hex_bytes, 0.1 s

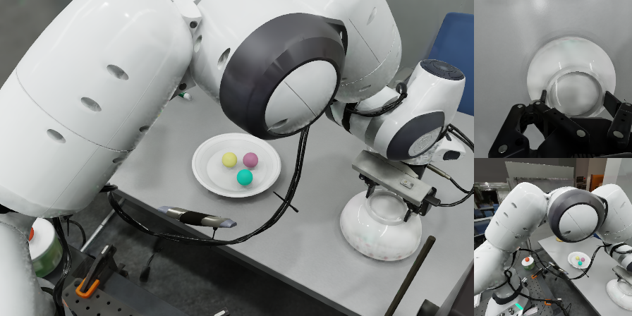R 322 706 574, 0 100 1, -72 -1 69, 87. Camera 730, 0 70 72, 100 0 0

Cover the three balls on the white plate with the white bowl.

7F980373D800800800434
